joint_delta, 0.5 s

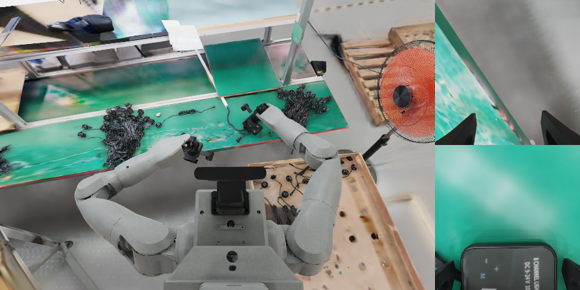R joints -71 -29 96 53 -61 -41 24, 781 -152 22, 26 27 -92, 71 -70 -1, 89. L joints 50 54 -68 -116 -26 37 80, 496 158 144, 16 -5 -99, -92 34 -17, 55. Camera -94 17 1286, 50 2 -87, 0 -100 -3

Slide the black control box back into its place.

R471414477637483439465501 L500500500500500500500501
